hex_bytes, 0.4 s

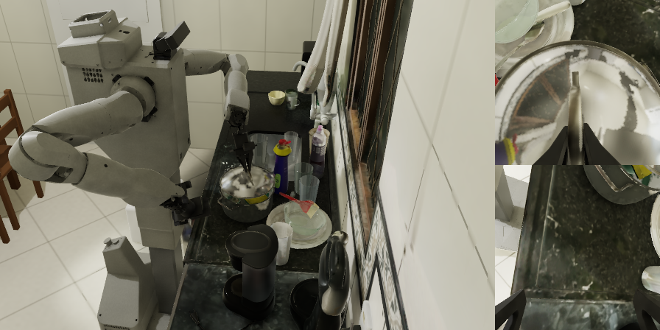R -176 1084 1260, 29 82 50, 94 -34 1, 89. L 1 1080 1548, 21 81 -55, -94 1 -34, 13. Camera 1281, 0 56 83, 100 0 0

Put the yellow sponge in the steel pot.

8008008008008008000017A37F68AB7F87FF7FEFFF
